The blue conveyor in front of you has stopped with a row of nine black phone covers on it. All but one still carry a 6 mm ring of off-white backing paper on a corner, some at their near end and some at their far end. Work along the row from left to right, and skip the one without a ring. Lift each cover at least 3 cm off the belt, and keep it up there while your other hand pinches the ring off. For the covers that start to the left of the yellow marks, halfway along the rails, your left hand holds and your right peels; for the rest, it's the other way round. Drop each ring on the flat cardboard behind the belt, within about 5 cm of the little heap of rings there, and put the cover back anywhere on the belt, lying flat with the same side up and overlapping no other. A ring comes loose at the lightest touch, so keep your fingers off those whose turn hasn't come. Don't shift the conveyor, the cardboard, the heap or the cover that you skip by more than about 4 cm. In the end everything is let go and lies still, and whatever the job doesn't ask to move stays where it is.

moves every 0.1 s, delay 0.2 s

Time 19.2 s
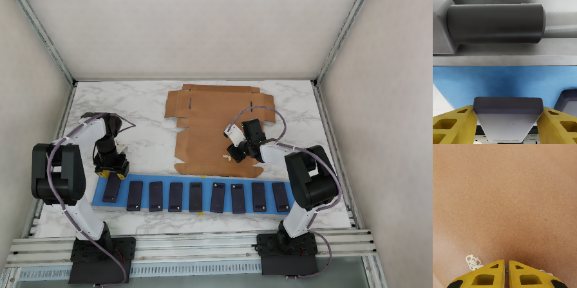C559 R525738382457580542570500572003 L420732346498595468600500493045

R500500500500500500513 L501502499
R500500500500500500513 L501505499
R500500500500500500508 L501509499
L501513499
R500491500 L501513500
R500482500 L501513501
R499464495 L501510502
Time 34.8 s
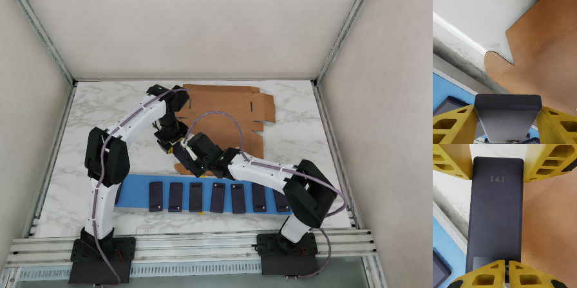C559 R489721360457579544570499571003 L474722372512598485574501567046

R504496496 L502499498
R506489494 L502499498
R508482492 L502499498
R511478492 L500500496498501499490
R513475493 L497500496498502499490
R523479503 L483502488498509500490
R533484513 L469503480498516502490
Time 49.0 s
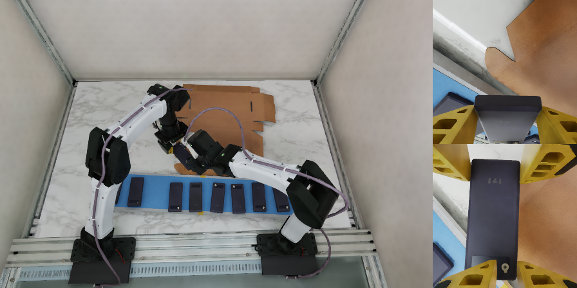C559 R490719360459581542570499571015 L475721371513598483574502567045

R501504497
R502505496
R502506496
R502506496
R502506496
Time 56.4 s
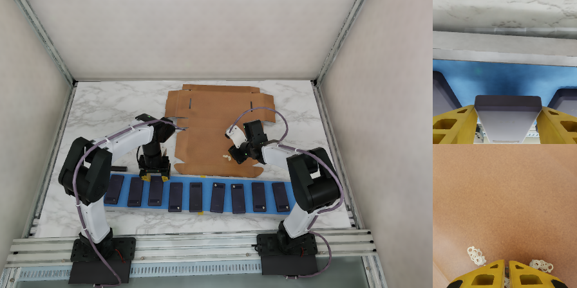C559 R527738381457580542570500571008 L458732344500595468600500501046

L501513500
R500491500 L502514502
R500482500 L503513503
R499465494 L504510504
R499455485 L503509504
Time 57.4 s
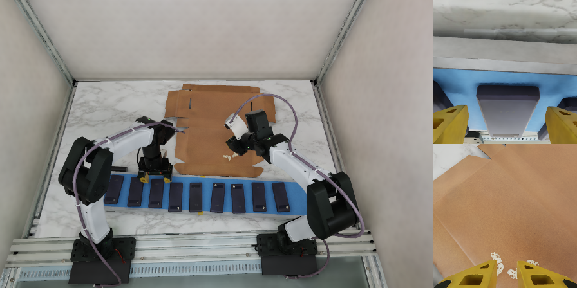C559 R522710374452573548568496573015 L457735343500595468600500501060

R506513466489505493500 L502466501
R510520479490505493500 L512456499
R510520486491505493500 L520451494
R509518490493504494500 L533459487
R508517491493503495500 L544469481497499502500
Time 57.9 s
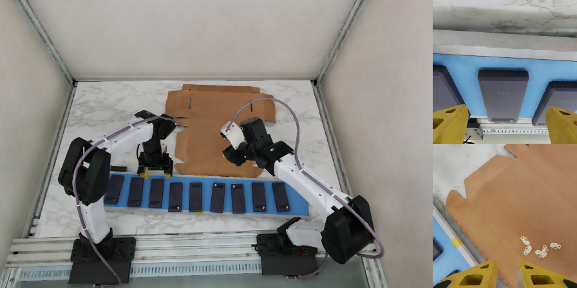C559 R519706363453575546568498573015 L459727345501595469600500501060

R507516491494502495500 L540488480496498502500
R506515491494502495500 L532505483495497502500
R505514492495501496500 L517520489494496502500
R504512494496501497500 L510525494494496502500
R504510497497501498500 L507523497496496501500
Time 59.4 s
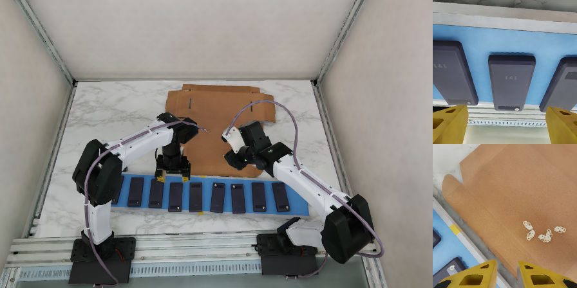C559 R522710361458580542571500571015 L474725340499595468600501502060

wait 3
L501503499
L501505499
L501511499500501500500
L501515499
L502517500
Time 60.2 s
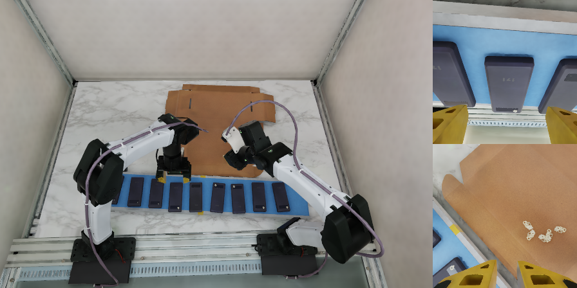C559 R522710361458580542571500571015 L475727340499595468600501501060

L503516502
L503513503
L502510504
L502509503
L502510503
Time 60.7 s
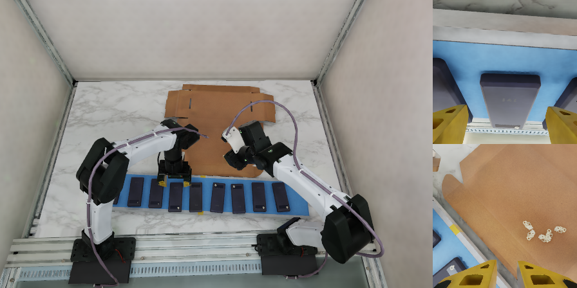C559 R522710361458580542571500571015 L475733339499594467600502501060

L501509502
L501508502
L501504502
L501502502
L501501502
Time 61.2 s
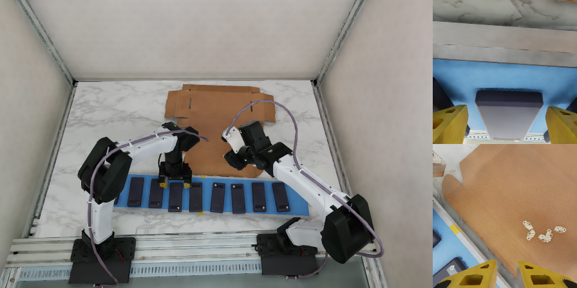C559 R522710361458580542571500571015 L475736339499595467600501501060

L501501502
L501501502
L501501502
L501501502
L501501502
L501500501501500500460
L501500501501500500460
L500500500500500500460
L500500500500500500460
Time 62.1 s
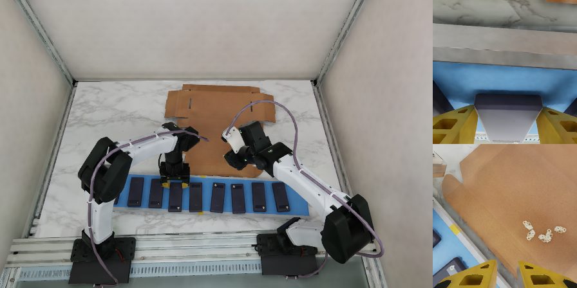C559 R522710361458580542571500571015 L475736339499595468600501501045

L501494500500500500460
L501487500
R497499500 L501475503501498500490
R495499500 L501463505501497500490
R480499497 L500459518502488500490
R465497495 L498461528503480501490
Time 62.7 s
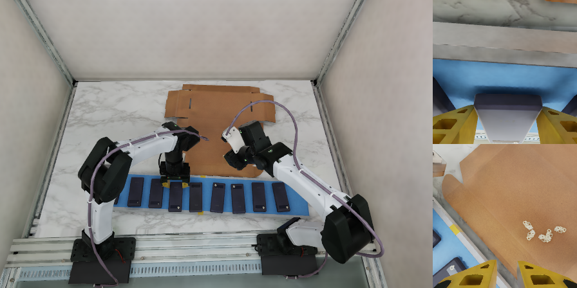C559 R521710360458580542570500571015 L476734340500595468600501502045

R448494493 L495468541503469502490
R439487497503503503500 L492476552503461504490
R441487502504505504500 L492483555502458504490
R447490505504506504500 L493486554502458504490
R464497510503507504500 L494486542501465504490
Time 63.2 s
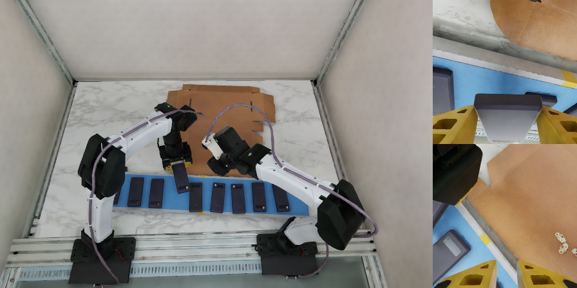C559 R502712354458583538566499575015 L477725358510597477593499536045

R476502513503506504500 L494487533501471503490
R486503515503505504500 L494489518500481503490
R488502514503504504500 L493492508499488503490
R490499511503503504500 L493492503499493502490
R493497508503502503500 L493493502499496502490
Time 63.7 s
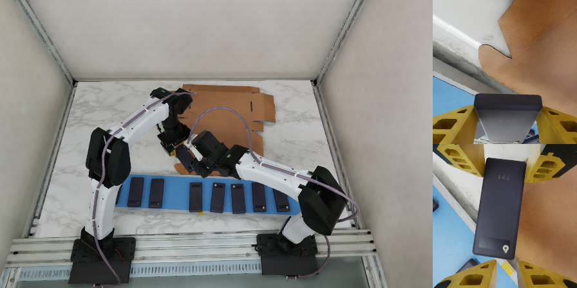C559 R494715356459582539568499573015 L478723370514598483578499563045

R495496507503502503500 L493493503500497502490
R496496506502502502500 L493493503
R497497505 L494494503
R498498504 L494496502
R498498504 L496498501
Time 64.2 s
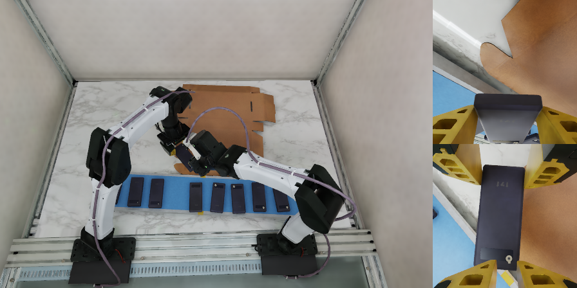C559 R492716357458581541569499572015 L477722370514598483575501566045

R498498503 L498499501
R498498502
R499498501
R499498500
R499498500
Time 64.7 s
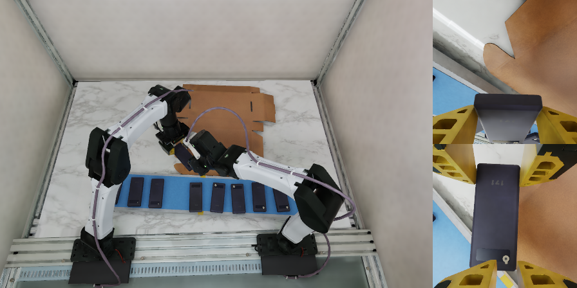C559 R492716358458580542570499571015 L476721371514598483574502567045

R499498501
R499498501
R499498501
R499498500
hold
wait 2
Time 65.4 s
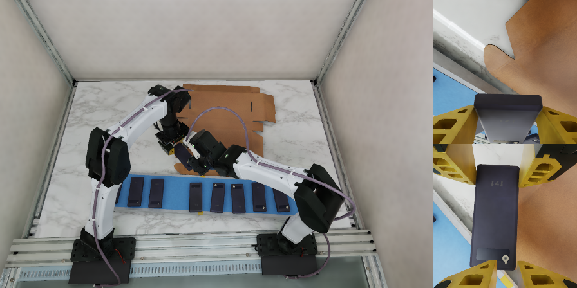C559 R491715358458580543570499571015 L476721371513598483574502567045

R499501501
R498502502
R496505503
R495507504
R495509503
R496509503
R498508501
R500508499
R501507498
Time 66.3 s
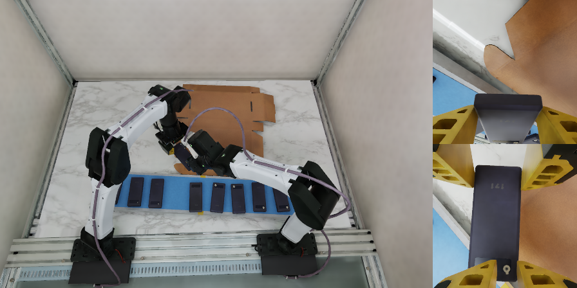C559 R490717360458580543570499571015 L476721371513598483574502567045

R503508497
R505510496
R505510496
R505510496
R505510496
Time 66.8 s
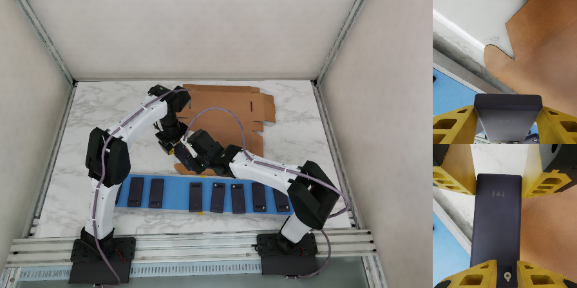C559 R489717360457579544570499571015 L476721371513598483574502567045

R504508496
R503505498
R501503499
hold
hold
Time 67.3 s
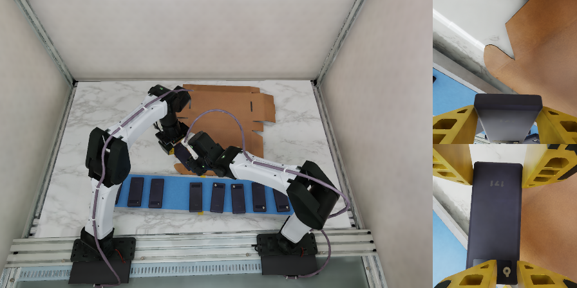C559 R490719359458580543570499571015 L476721371513598483574502567045

hold
R500502500
R500504500
R500506500
R499507500
R500505500500500500495
R500505499499500499495
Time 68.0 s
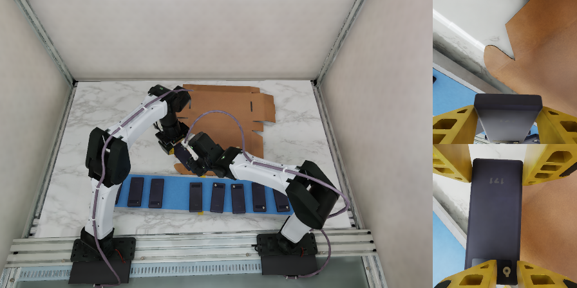C559 R490720359458580543570499571015 L476721371513598483574502567045

R501505499499500499495 L501499498
R502504499499500499495 L501500497
R502504499499500499495 L500499497
R501504498 L501499497
R501504498 L501499497
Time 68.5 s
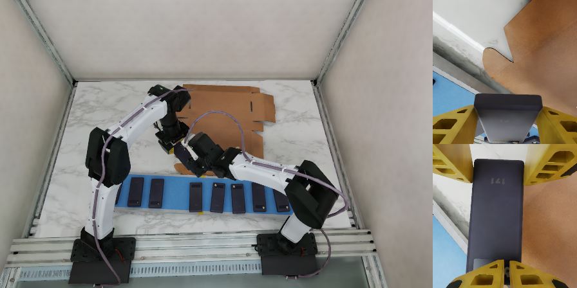C559 R490720360457579544570499571004 L476721372513598484574501567045

R501504498 L501499498
R502500497498499499506 L501499498
R503496495 L501500498
R505488494 L501500498
R507481492 L501500498
R510478492 L500500496499502499490
R513474492 L499500494498503499490
R524478500501496501500 L493501483498512500490
R535482507502493503500 L488503472498521500490
R551488518504489505500 L480504457496532500490
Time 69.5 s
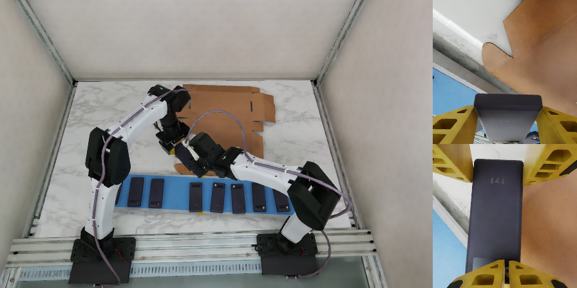C559 R492719358457580542569500572003 L477721370515597482576500566045

R556490524506485508500 L477500449497539498490
R553490526508480510500 L478495448499543496490
R548488526511476512500 L479494447499545496490
R539492523512475513500 L482496457500539497490
R533498520513474512500 L484498466500532498490
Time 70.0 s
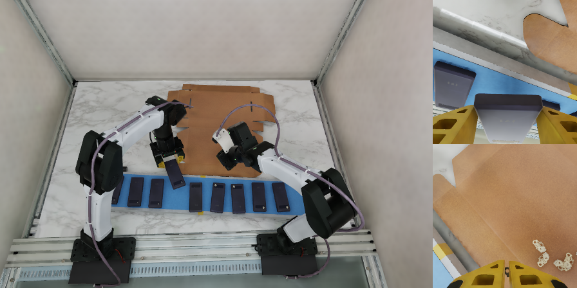C559 R520724369454580537566503575003 L469723352507595469595502530045

R517511512511477510500 L487499479501521499490
R507522506509481508500 L489499488501513501490
R496523501508485507500 L491498494502508501490
R492519503508489506500 L492498495502506502490
R493508507509493505500 L492498495502504502490
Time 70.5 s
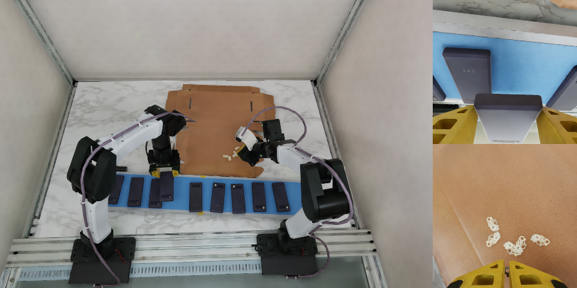C559 R532734373441575531552505585003 L468723344503594466600498506045

R494500509508495505500 L492498495502503502490
R495492508507496505500 L493498495502503502490
R495489507506496504500 L496498498
R496490505505497504500 L498499499
R497491503504497504500
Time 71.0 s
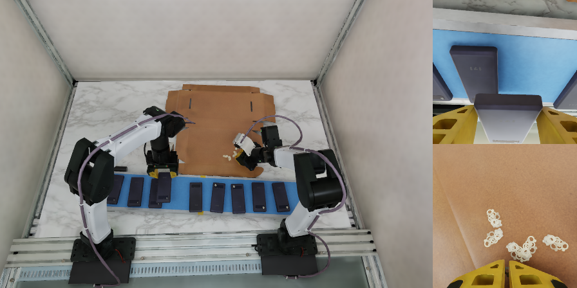C559 R531740374439572532548502587003 L466723343501595467600500502045

R497491502503497504500
R497492501502497503500
R497492502502498503500
R497493502502499502500
R498494502
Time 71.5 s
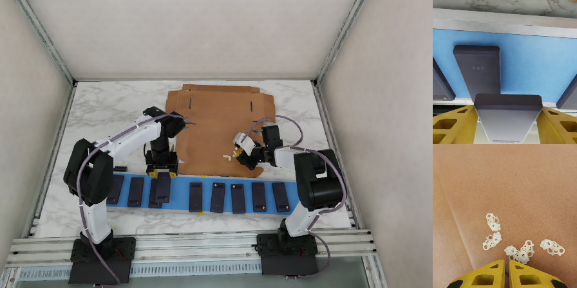C559 R531739374437571532547502588003 L465723343500595468600500501045

R499495503
R500495503
R500496502
R500496502
R500496502
R500496502
R500496502
R500497502
R500498502
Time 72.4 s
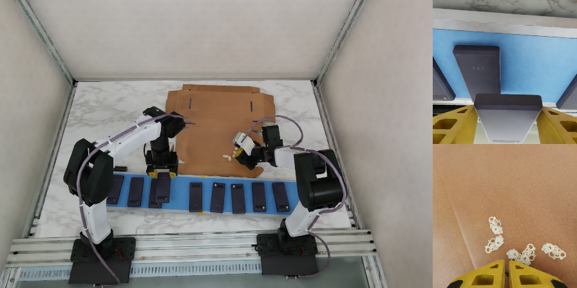C559 R530738375436570532546502589003 L465723343500595468600500501045

hold
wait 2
R500499501500500500514
R501499501500500500512
R500499501500500500507
hold
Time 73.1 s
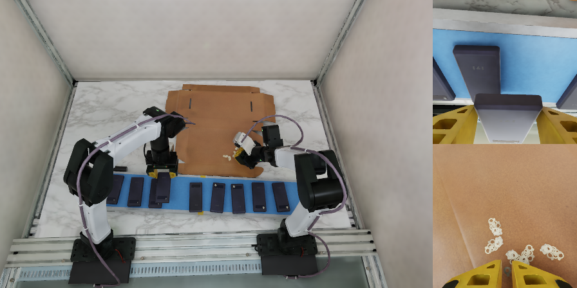C559 R530738375436569532546501589015 L465723343500595468600500501045

hold
hold
hold
hold
R501492499 L503500500
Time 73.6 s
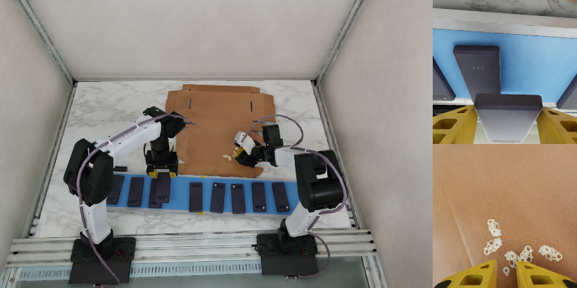C559 R530737375436569533546501589015 L465723343500595468600500501045

R501483499 L506501500
R495462490498505497500 L518503500
R490447478495510495500 L530506501
R483443462490518491500 L531514503
R479449451485525489500 L528522506499497500490
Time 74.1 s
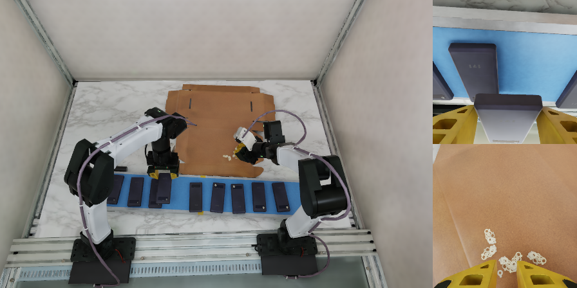C559 R529725376437567538549496587015 L468723342499595468600500499045

R488476455482526488500 L518528507499495500490
R501500465481526487500 L514529509500495499490
R514519481483522488500 L512524508500496498490
R517522490488516490500 L510521506499497498490
R514516496493511493500 L510518505499497498490
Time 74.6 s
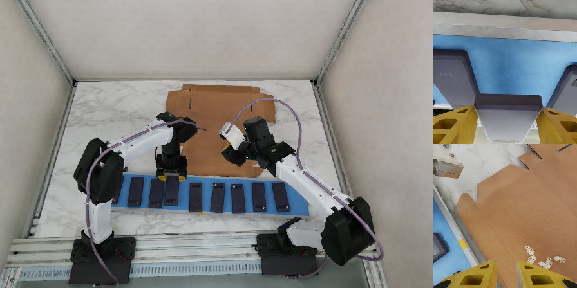C559 R518706362449574543563499577015 L473727342498595468600502500045

R508511497496507495500 L509516504499498499490
R506509497497504495500 L508515503
R504509497497503496500 L508514503
R503508498498502496500 L508514503
R502506499498501498500 L507511503
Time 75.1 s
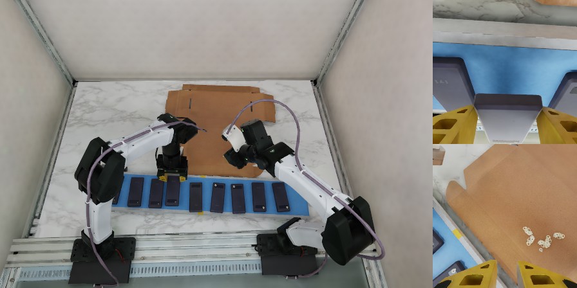C559 R521708361455578543569500572015 L473729342498595469600502500045

R501505499 L505506502
R500504500 L503502502
R500503500 L502500501
R500503500
R500502500
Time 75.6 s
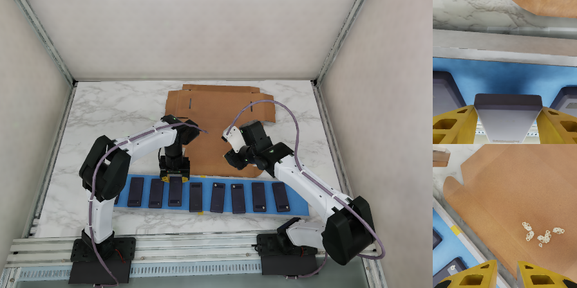C559 R522709361457580543570500571015 L475732343500595468600501502045

hold
hold
hold
R498502493500504500540 L500502500
R496503486500509500540 L500504500
R493506470499520499528 L500508500
